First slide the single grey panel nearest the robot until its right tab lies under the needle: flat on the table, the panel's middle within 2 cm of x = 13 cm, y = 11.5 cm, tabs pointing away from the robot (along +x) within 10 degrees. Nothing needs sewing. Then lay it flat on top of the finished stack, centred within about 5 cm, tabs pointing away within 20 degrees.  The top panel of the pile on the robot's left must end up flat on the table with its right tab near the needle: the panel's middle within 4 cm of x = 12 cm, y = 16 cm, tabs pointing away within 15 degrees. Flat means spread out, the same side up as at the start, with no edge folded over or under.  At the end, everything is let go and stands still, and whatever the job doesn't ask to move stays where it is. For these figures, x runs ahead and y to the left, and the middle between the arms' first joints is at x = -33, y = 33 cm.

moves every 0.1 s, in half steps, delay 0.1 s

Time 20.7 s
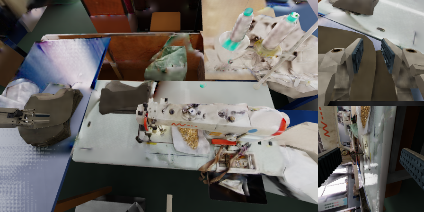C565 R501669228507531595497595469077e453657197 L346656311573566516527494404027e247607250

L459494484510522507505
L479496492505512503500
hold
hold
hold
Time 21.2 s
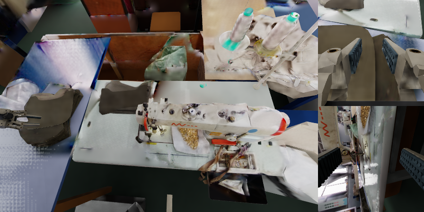C565 R501669228507531595497595469077e453657197 L338655308572568510513501401031e245607249

L513512500
L526524502
L546540502498498499500
L564554502
L546550498497498501500
L525542499
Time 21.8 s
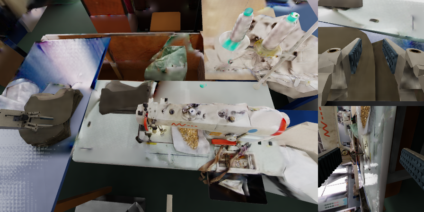C565 R501669228507531595497595469077e453657197 L349665309573568511515500401031e251611251

L513530502
L505520498
L503510499500500500469
L500502500500500500469
L500500500500500500481
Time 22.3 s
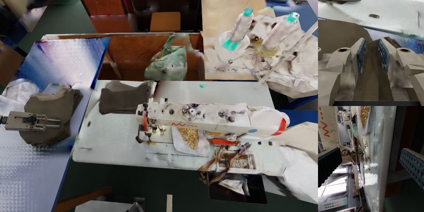C565 R501669228507531595497595469077e453657197 L352670309572568511515499401014e254614251

L500500500500500500493
L500500500500500500493
L500500500500500500493
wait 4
L499482502
L499466506
L503450499502502501493
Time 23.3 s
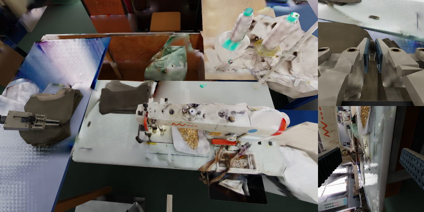C565 R501669228507531595497595469077e453657197 L352668309572568511515499401009e253612251

L506438487
L515460456502506501493
L525486423502512501493
L526496410500512500493e479514488
L528500407500512500493e485518490
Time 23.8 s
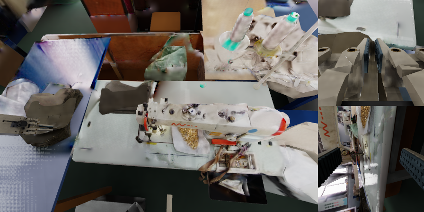C565 R501669228507531595497595469077e453657197 L356658297572569507509500400009e250608251

L538504414499512502493
L542506423499512502493
L555510433501510498493
L565516445499506497493
L577522457500506496493
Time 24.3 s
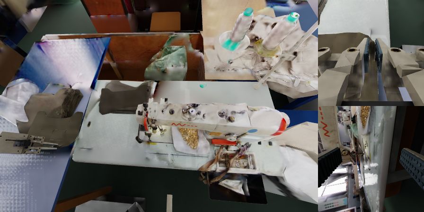C565 R501669228507531595497595469077e453657197 L369660275573569499499500400009e253611251

L584526470501504494493e563538509
L588528474498504495493e572540507
L596528476498504495493
L596528481500504496493
L595526480500504496493
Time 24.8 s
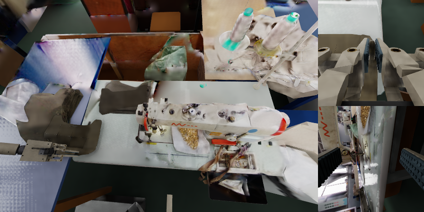C565 R501669228507531595497595469077e453657197 L393667268576565497495500400009e271619253

L596524481504504493493
L597522483505504489493e579538481
L599520484508502488493e578542474
L599516484509502487493
L599516484509502487493
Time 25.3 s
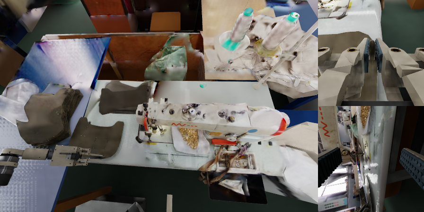C565 R501669228507531595497595469077e453657197 L421673265582557498493507400009e293626249

L598516486511502487493
L585520482507502490493
L575524479503500495493
L551520483
L529514486
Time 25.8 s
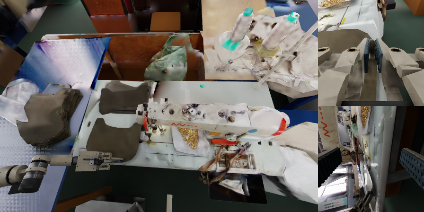C565 R501669228507531595497595469077e453657197 L444678261587550501493514401009e314629239

L514508494
L504500497
hold
hold
hold
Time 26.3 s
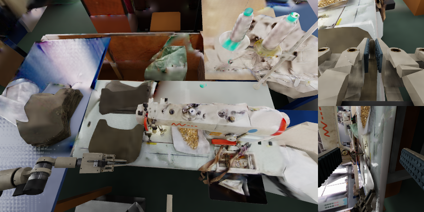C565 R501669228507531595497595469077e453657197 L447680259587550501493514401009e318630236

L500500500500500500514
L500498500
L497492501500500500515
L495486502500500500507
L470454503
L446422505
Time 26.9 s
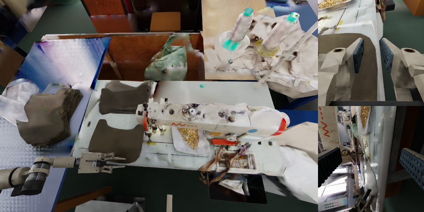C565 R501669228507531595497595469077e453657197 L445676259587550500493513401025e315628239

L429434514496498512510e431450558
L420450517489496522510e445438549
L415450518489494522516
L412452517488494521511
L433464514492496516511
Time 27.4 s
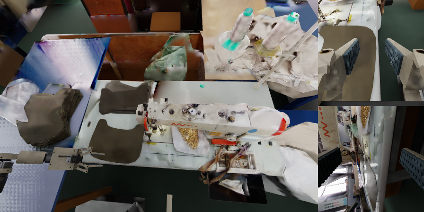C565 R501669228507531595497595469077e453657197 L423661262578563498495504400041e299615252

L456474512495496511506
L479488505497498505500
L497496501
hold
hold
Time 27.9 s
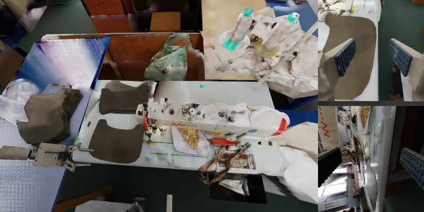C565 R501669228507531595497595469077e453657197 L415657264573568498497500400049e294609255

hold
hold
hold
hold
hold
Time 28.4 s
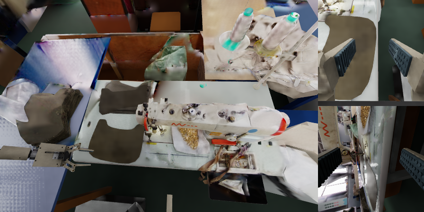C565 R501669228507531595497595469077e453657197 L415657264573568498497500400049e294609255

hold
hold
hold
hold
hold
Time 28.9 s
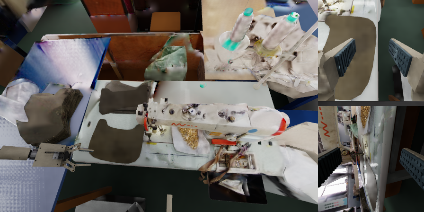C565 R501669228507531595497595469077e453657197 L415657264573568498497500400049e294609255

hold
hold
hold
hold
hold
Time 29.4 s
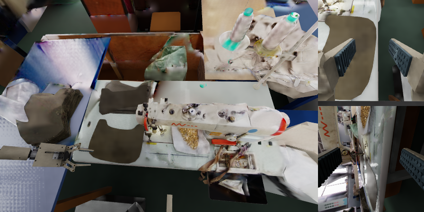C565 R501669228507531595497595469077e453657197 L415657264573568498497500400049e294609255

done
